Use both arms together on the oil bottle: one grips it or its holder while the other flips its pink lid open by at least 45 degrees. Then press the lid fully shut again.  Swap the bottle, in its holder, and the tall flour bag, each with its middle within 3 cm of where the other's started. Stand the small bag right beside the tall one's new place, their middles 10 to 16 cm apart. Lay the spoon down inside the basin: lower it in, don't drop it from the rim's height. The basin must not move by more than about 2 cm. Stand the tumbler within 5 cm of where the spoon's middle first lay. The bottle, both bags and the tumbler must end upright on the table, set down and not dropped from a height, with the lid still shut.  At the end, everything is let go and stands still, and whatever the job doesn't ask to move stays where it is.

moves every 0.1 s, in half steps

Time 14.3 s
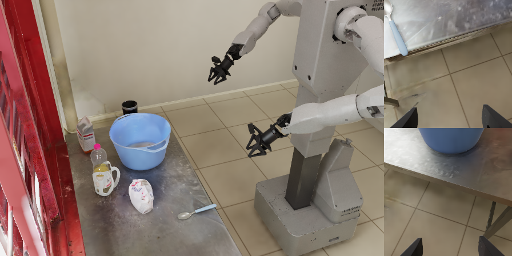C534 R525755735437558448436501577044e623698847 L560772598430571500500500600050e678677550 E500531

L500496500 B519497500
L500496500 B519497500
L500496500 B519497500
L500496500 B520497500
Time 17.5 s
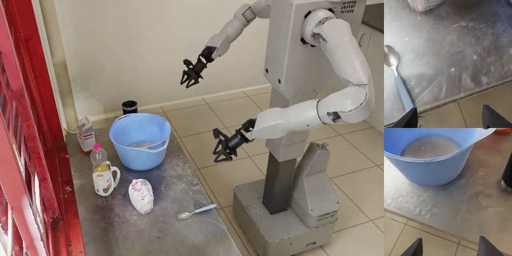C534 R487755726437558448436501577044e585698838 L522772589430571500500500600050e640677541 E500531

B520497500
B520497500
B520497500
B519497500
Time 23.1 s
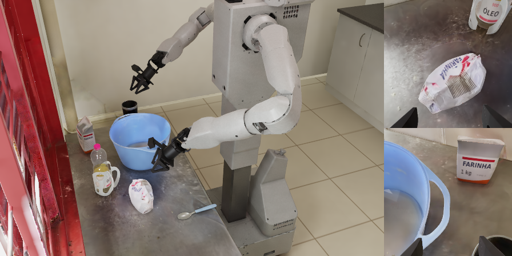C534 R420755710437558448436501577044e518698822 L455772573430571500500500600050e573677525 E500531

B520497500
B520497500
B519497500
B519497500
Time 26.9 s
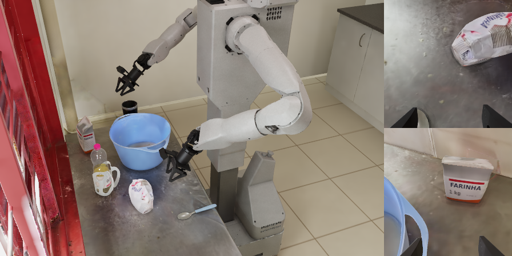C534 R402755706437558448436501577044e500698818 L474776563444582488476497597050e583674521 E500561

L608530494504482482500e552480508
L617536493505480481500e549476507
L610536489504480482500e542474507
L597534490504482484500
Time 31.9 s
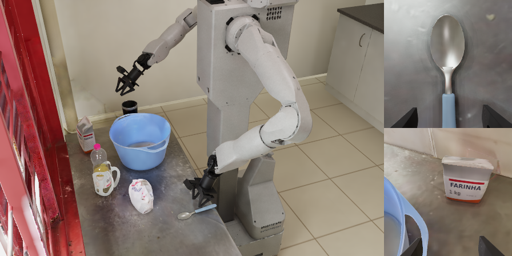C534 R402755706437558448436501577044e500698818 L503813560461590483457499590050e586685525 E500561

L519550507
L517536512
L503520503
L494516498
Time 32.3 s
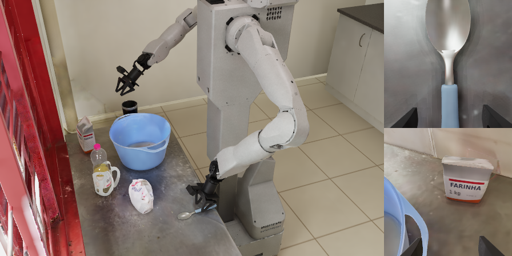C534 R402755706437558448436501577044e500698818 L506821561463591484457499591050e585690527 E500561

L497516497
L497510503
L501510504
L501510503
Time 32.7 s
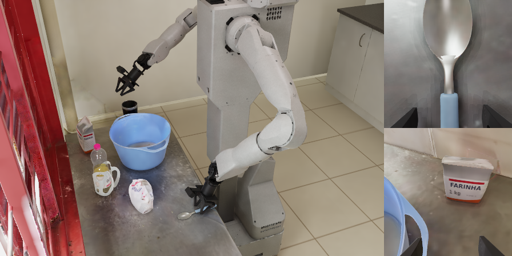C534 R402755706437558448436501577044e500698818 L505823561462591484457499590050e584692527 E500561

L503512499
L502510501
L502504501500500500460
L502500501500500500460
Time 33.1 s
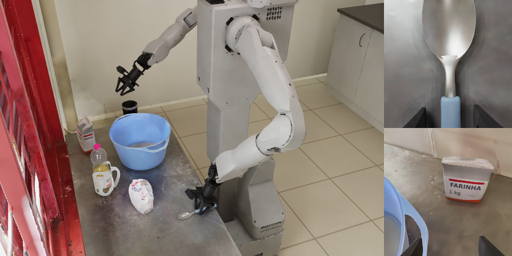C534 R402755706437558448436501577044e500698818 L505825561462591484457499590026e584694528 E500561

L502498501500500500464
L502498501500500500485
L502498501500500500486
L502498501500500500486
L502498501500500500486
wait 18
L500496500
hold
hold
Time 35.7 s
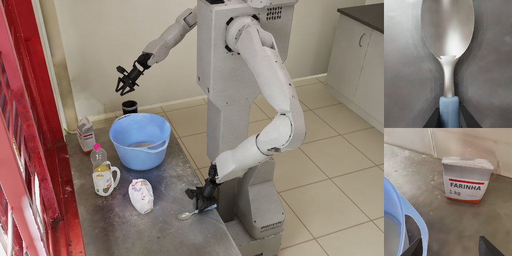C534 R402755706437558448436501577044e500698818 L505825561462591484457499591015e584693527 E500561

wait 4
L498474499
L499452502
L490418509500508500490
L480396508499514502490
L467376509499518504490
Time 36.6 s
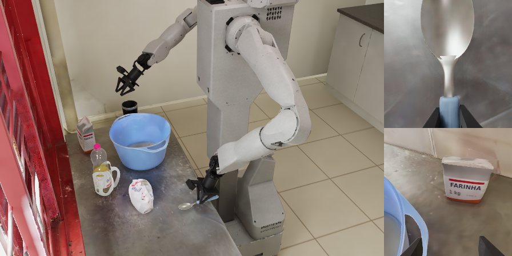C534 R402755706437558448436501577044e500698818 L506813566463592488464497593015e587686525 E500561

L462370512496522505490
L464370517497524503490
L468372518497524503490
L462372522497524503490
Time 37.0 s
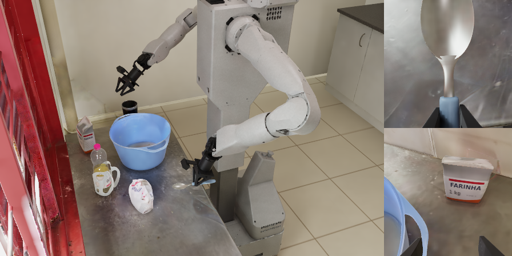C534 R402755706437558448436501577044e500698818 L501790571461592495481498598015e591674523 E500561

L458374527499524504490
L453380536499526504490
L451384542498526506490
L445392552498528506490
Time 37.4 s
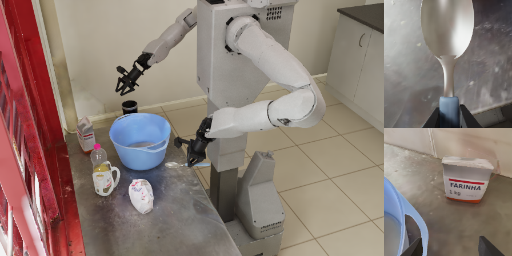C534 R402755706437558448436501577044e500698818 L493770579460592501499499600015e592669522 E500561

L442398562499530504490
L434408570499528504490
L428416580501526504490
L434436576501522504490
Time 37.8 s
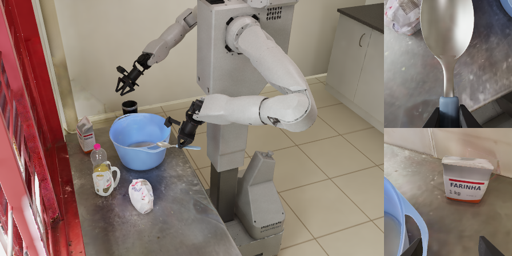C534 R402755706437558448436501577044e500698818 L483755592461592508517499599015e584674521 E500561

L441450568501518504490
L447458559501516504490
L464468540501512503490
L459472538499510504490
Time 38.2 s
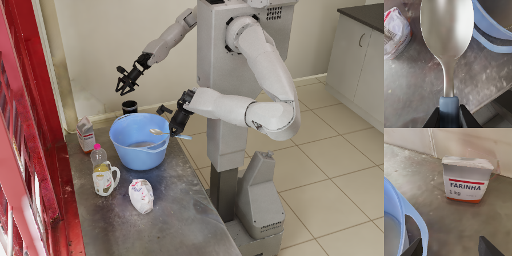C534 R402755706437558448436501577044e500698818 L475750603462591513527498596015e572682522 E500561

L457476544497512503490e425516501
L444472561501514504490e406518502
L453470547501512504490e423502500
L443468547498512506490e413506505
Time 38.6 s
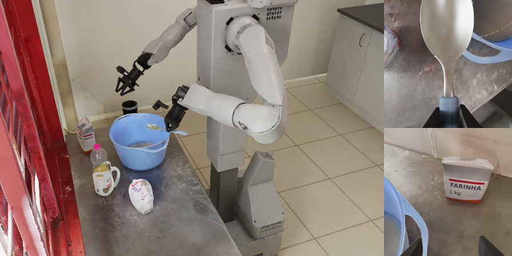C534 R401755706437558448436501577044e500698818 L470749612463592516534497594015e560686522 E500561

L437472550498512506490
L438478560500514506490
L459484543501510504490
L464490542499510502490e423480506
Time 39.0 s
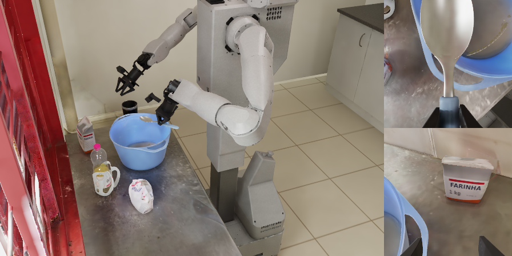C534 R401755706437558448436501577044e500698818 L462747622464591519541497591015e544690525 E500561

L457494544497510501490e411472510
L437490556496514505490e389474519
L437478552499512508490e406478519
L442484554502514507490
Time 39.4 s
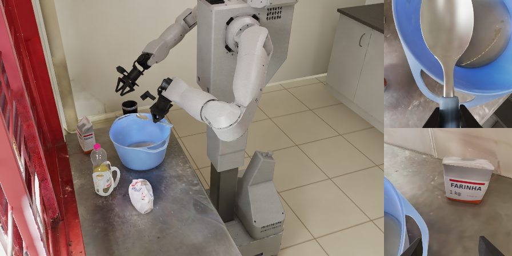C534 R401755705437558448436501577044e500698818 L455749631465591521548498588015e530688528 E500561

L448500549501514504490
L447514551497514503490
L466504541499510502490e441492523
L470508542501512503490e445490523
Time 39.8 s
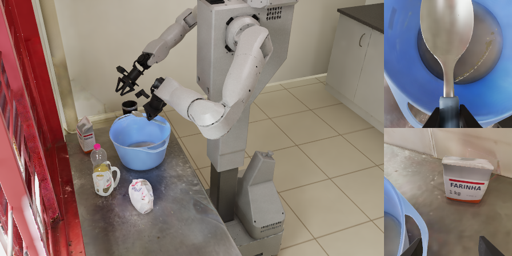C534 R401755706437558448436501577044e500698818 L449753640468592524555497583015e518690534 E500561

L459516536499514504490
L443524539498516506490
L464514534499512504490
L474524531499514502490
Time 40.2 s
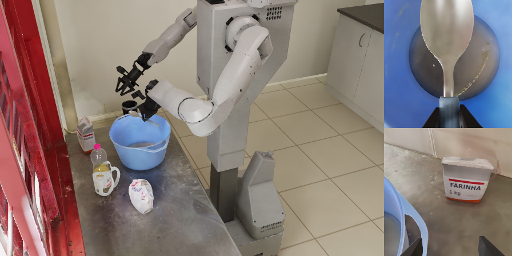C534 R401755706437558448436501577044e500698818 L442759648469591528563498577015e509691539 E500561

L472536530499518502490
L464552529497522503490
L475528523497514501490
L478528520499514502490
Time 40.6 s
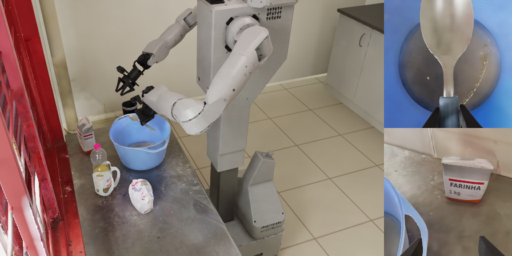C534 R401755706437558448436501577044e500698818 L438769653473591531573498569015e504693545 E500561

L478540520501518503490
L472558513499522504490e480518527
L477532511499514504490e494524521
L483534511501512503490
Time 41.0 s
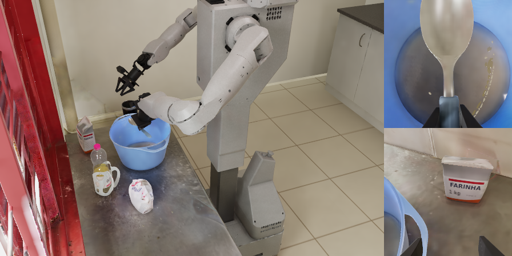C534 R401755706437558448436501577044e500698818 L434778656476591534581499559015e501697549 E500561

L493554508500514500490
L485568505499518502490e491526526
L481534506499512504490e506534519
L487536506501510503490
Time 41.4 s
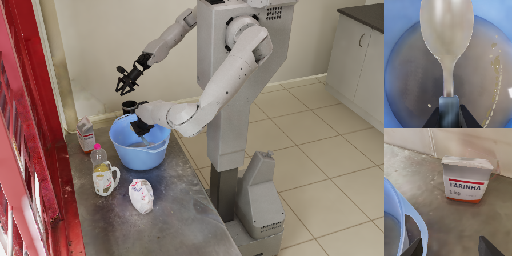C534 R401755706437558448436501577044e500698818 L433790657480591536587500550015e500702553 E500561

L501556503500514500490
L496570501499518502490e499530525
L485536501501510504490e513536517
L490538505501508503490
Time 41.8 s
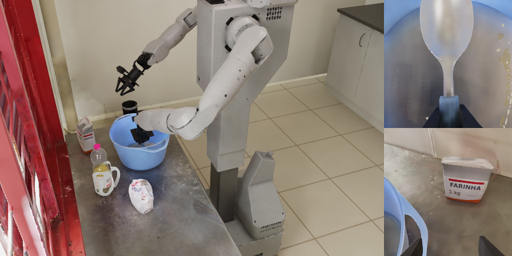C534 R401755706437558448436501577044e500698818 L433801657483591537591500541015e500707557 E500561

L501556503501512498490
L496558501499514502490e504530525
L485542499501508504490e517538523
L492534504504504501490
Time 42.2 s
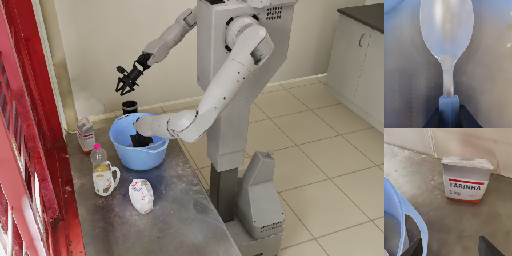C534 R401755706437558448436501577044e500698818 L432812658485591539594501534015e501713561 E500561

L506534500
L497518501499502502490e521530514
L489506502e528534512
L494510500
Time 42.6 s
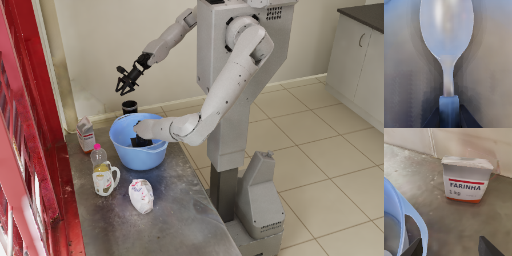C534 R401755706437558448436501577044e500698818 L432816659485591539595501532015e504719564 E500561

L508520495
L499510496e524524509
L491502497e528528510
L494506500
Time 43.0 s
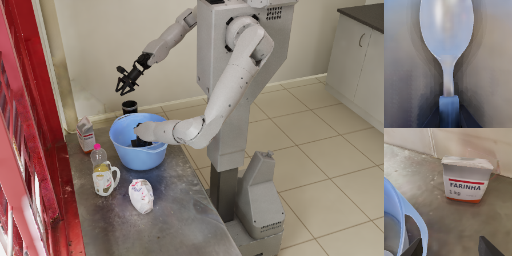C534 R401755706437558448436501577044e500698818 L432819658485591539595501533015e508724566 E500561

L508516496
L499506496
L492492499e509506503
L487488500e508504503
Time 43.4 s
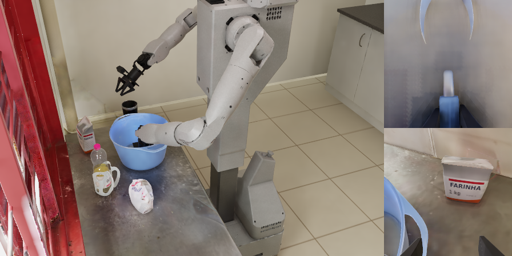C534 R401755706437558448436501577044e500698818 L433822658486591539595500532015e509725567 E500561

L490490498
L497494497
L497494497
L493492495
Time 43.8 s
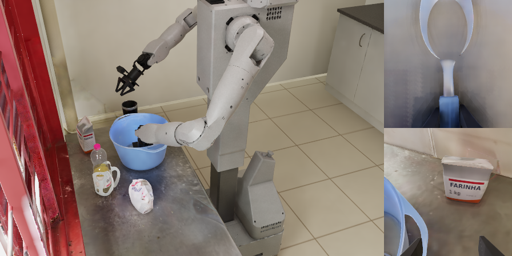C534 R401755706437558448436501577044e500698818 L433822658486591539595500532015e510726567 E500561

L495492496
L496492499
L496494499
L498496499
hold
L500496500
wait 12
L500498500500500500526
L500496500500500500526
L500496500501500498523
L500496500500500500505
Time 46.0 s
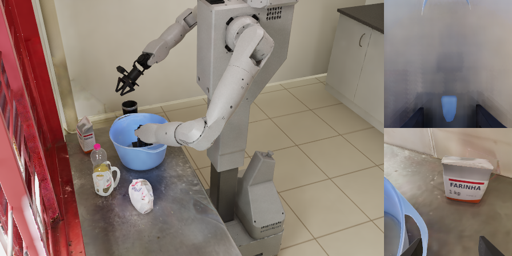C534 R401755706437558448436501577044e500698818 L433822658486591539595500533040e510726567 E500561

hold
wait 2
L498474499
L498452499
L498428495504500501500
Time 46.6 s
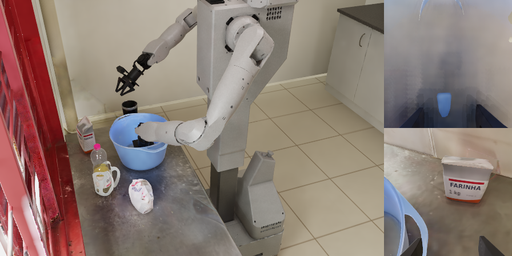C534 R401755706437558448436501577044e500698818 L434817659487591539595500533040e510725565 E500561

L496418488507500505500
L500424483507500505500e522480461
R501494485 L506430479508498503500e527480461
R499490472502498501500 L507430479509500503500
